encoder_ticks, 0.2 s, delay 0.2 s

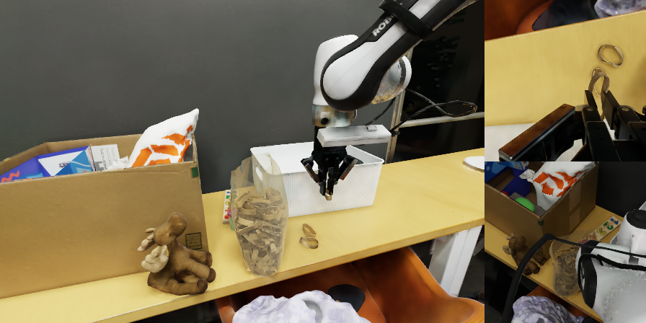R joints -2 37 -1 -97 -2 135 32, 675 -24 147, 0 -1 -100, 53 85 -1, 14. Camera 368 470 427, 75 -56 -34, -61 -79 -4
2031,2474,2042,943,2028,3585,2407,14

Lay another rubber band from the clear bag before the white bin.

2011,2554,2047,956,2034,3650,2382,0
